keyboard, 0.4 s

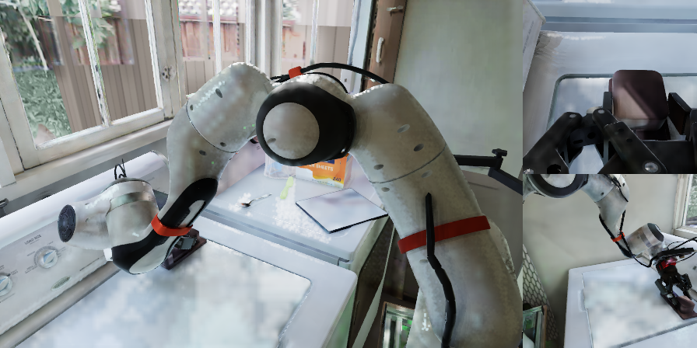R -204 564 763, 44 58 68, 84 -1 -54, 56. Camera 606, 0 44 90, 100 0 0

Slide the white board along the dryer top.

> z22
